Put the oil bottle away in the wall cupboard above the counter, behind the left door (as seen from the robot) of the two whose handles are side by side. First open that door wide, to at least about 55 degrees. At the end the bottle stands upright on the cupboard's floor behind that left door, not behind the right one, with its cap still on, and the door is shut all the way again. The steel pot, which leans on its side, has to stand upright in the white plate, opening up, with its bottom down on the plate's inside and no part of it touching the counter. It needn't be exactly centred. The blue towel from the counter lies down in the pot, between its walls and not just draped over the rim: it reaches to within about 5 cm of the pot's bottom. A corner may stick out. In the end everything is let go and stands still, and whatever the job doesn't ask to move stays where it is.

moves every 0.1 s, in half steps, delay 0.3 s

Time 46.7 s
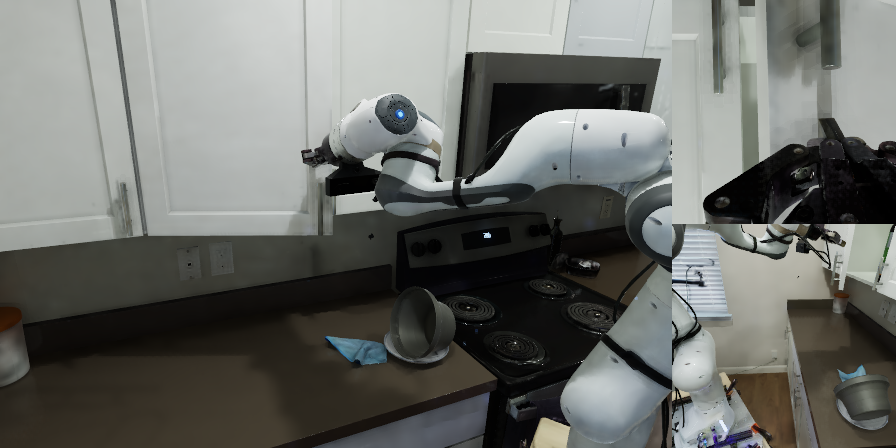C518 R488546504457537582412501453000e619543398

R485500594
R483498600496496501500
R485498582
R483498581
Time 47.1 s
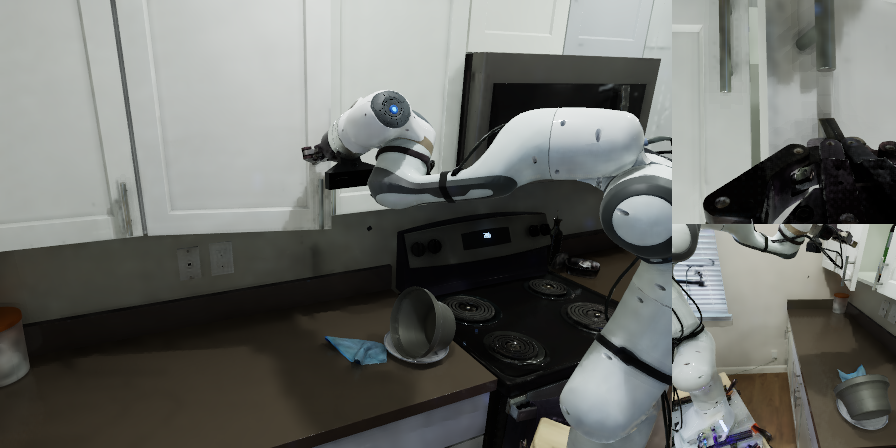C518 R488546515457539581412501453000e615543405

R484496573497496501500
R485494569
R489494559
R490494554
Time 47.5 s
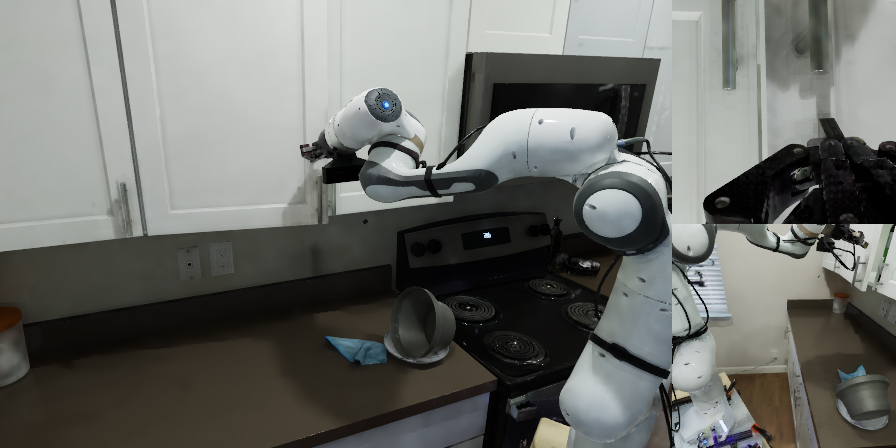C518 R486547526457541580412501453000e610544412

R490494547
R494494542499498502500
R496494539
R498494537
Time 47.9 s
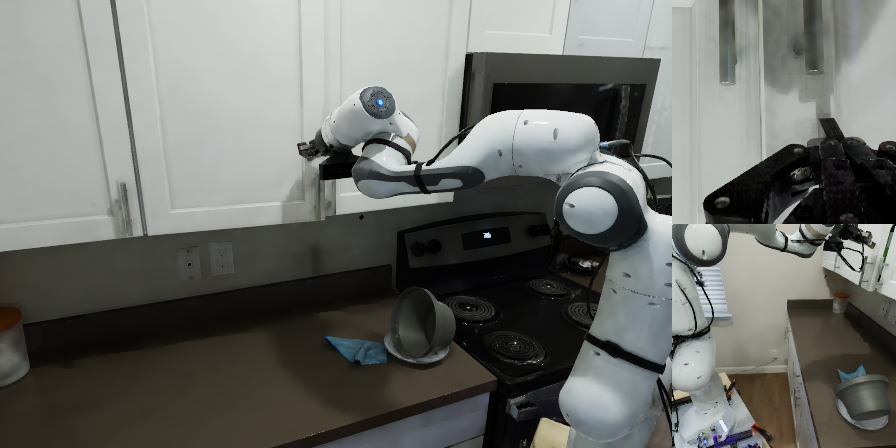C518 R483547532457542580412501452000e607545417

R501496536
R501496536
R502498532
R504498527
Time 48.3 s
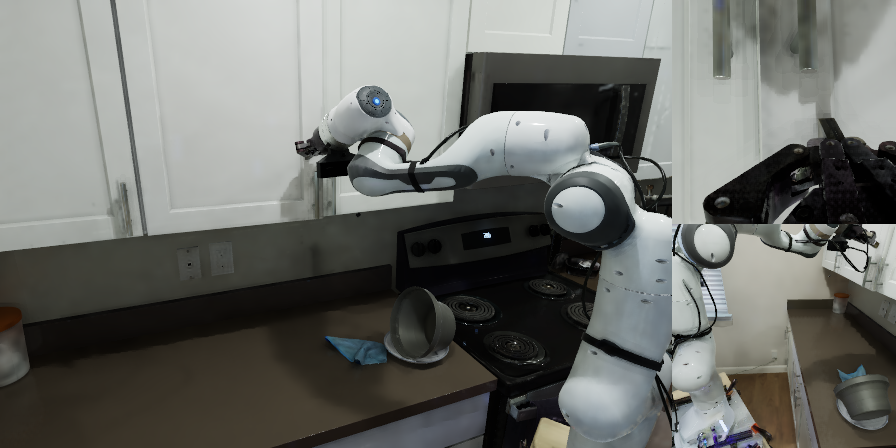C518 R482547536456542580412500452000e605546420

R508498522
R509496518
R509496516
R510498514
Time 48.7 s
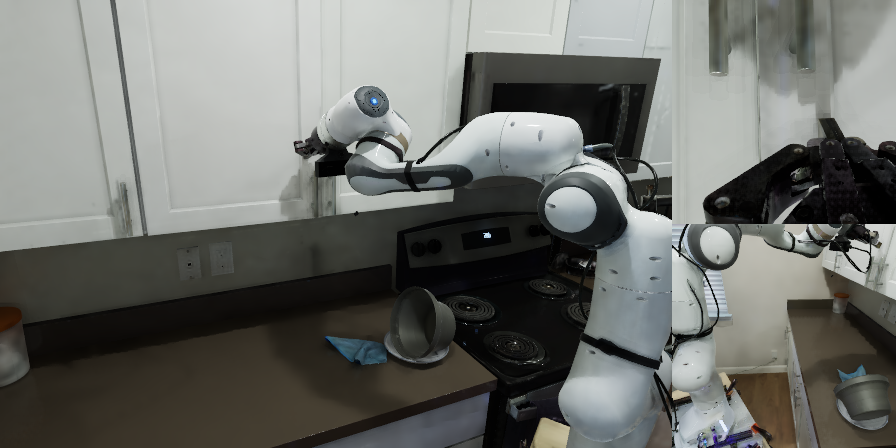C518 R481547538456542580412500452000e603546422

R505498510
R501500504
hold
hold
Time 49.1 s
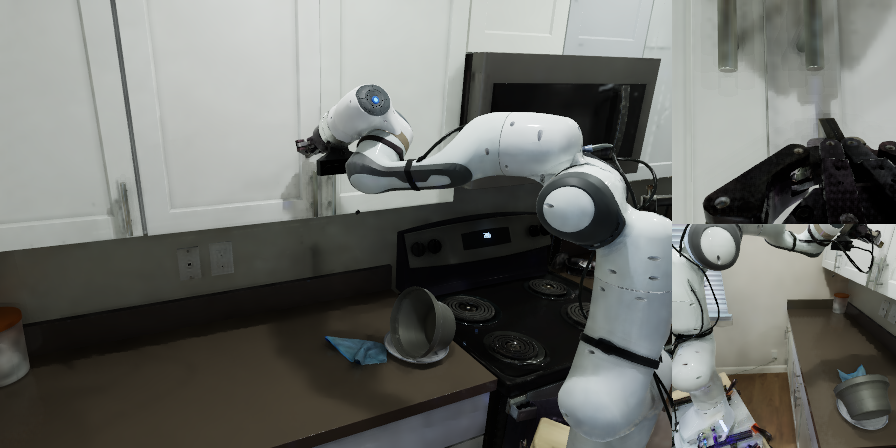C518 R482546540457542580412500452000e603546423

hold
hold
hold
R511492480
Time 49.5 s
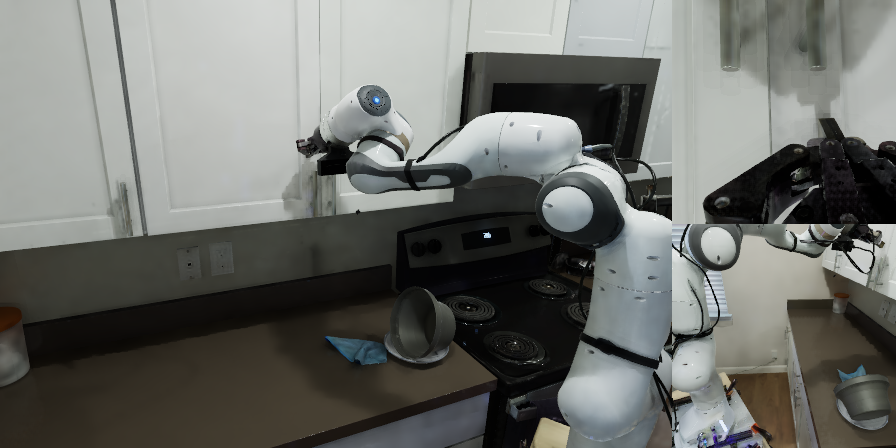C518 R482546540456542579412500452000e603547423

R521482463
R537474439499500497500
R555472417499502496500
R565480406500504494500
R579516415501508484514
R590550427502510475505
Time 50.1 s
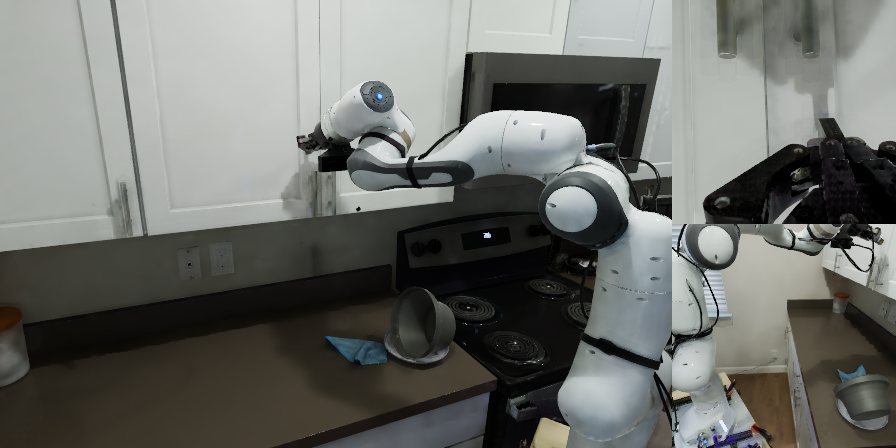C518 R482543538454541579413499450000e605546421

R597576437503512472500
R580566455504512476495
R580572468506512477506
R584578477508514475506
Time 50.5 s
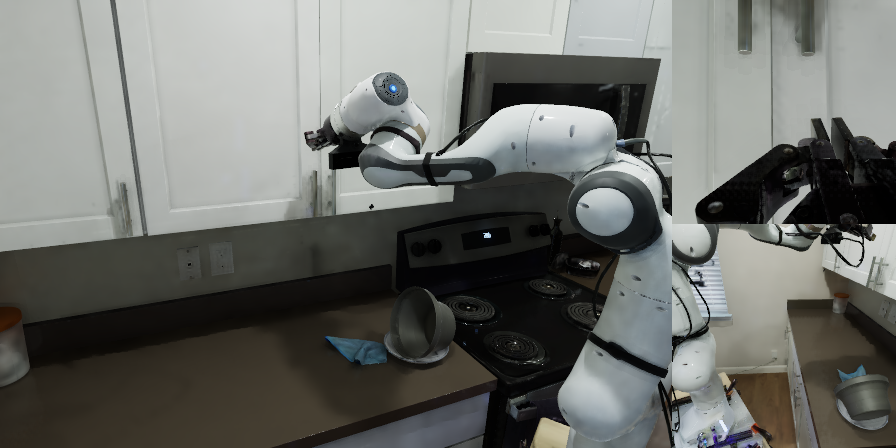C518 R489541528457542580413504451008e611544412

R589588481510516472505
R578572482507516479500
R578570480509516480504
R581572479510516478500
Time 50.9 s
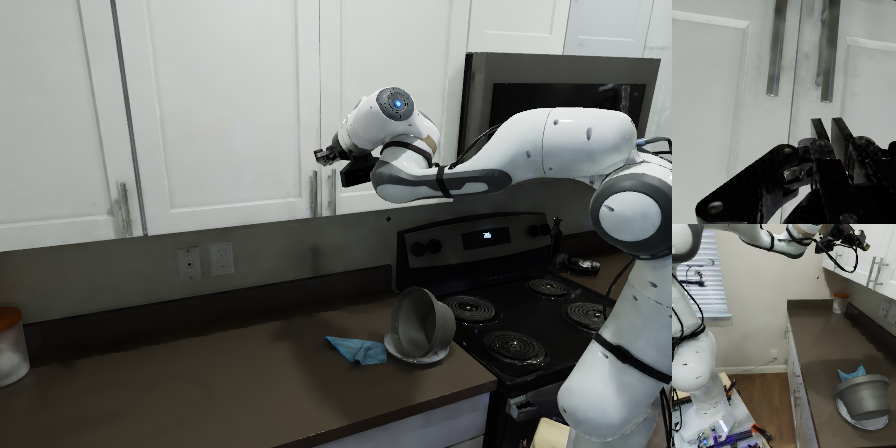C518 R496551525463544582413515453011e615543406

R587580479511516474500
R575564479509516480500
R577564479511516480506
R581566479511516479506
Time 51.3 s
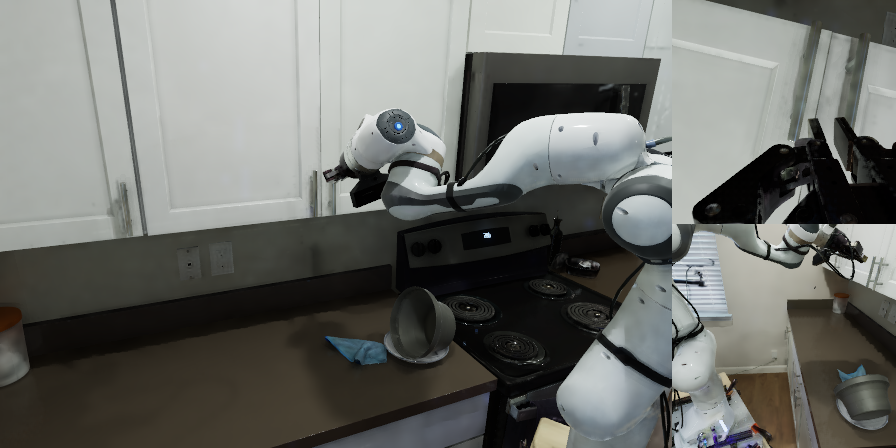C518 R503561524471545584414526456015e617543402

R587576479515516475500
R576560481513516481500
R576560481513516481500
R580562480513516479500
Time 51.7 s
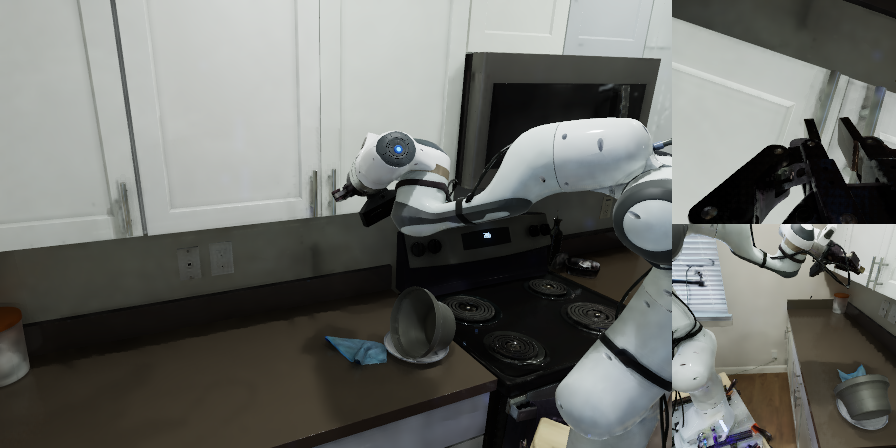C518 R510571523478545587416536460021e619543399

R585570480515516475500
R573554482513514481500
R575556483515514482509
R579556484516514478509
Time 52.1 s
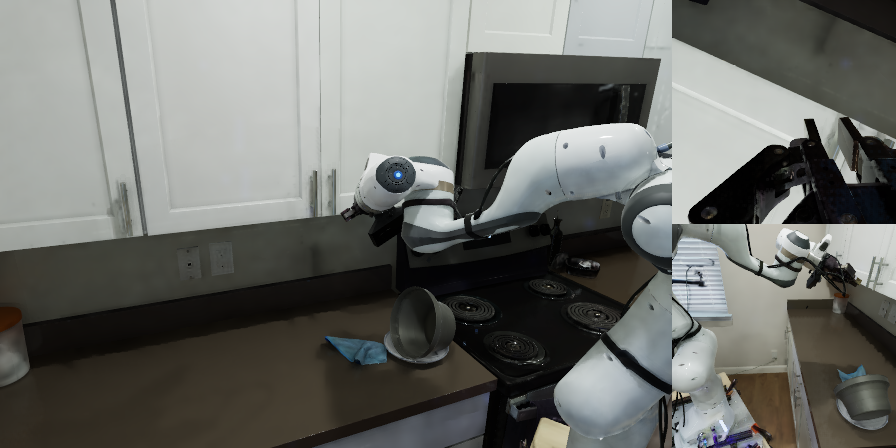C518 R517581522486544589419546464021e620543396

R586566482516516476507
R573550482515514482500
R573550482516512482505
R575550485518512479505
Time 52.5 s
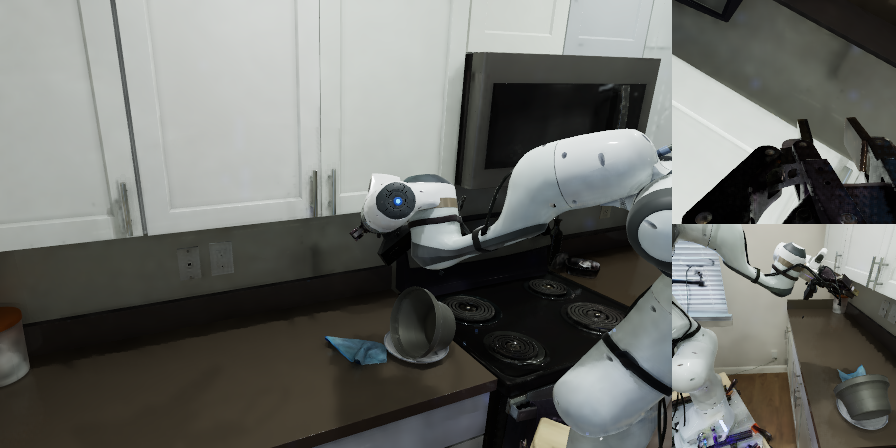C518 R524591521494542591423556469030e620543393

R583560486518514477505
R570546486516512482500
R569548489518510483505
R572548492519510481505
